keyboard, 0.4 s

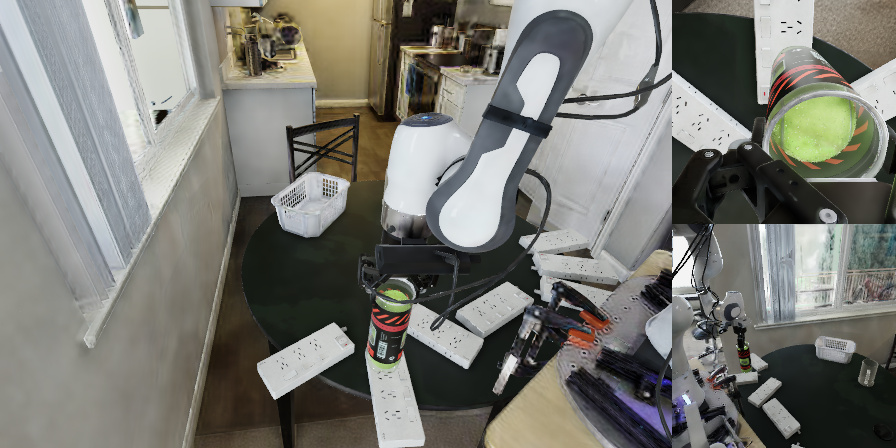R 113 496 490, -3 100 0, -100 -3 -5, 75. Camera 738, 1 55 83, 100 -1 0

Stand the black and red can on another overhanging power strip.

> f3 x40
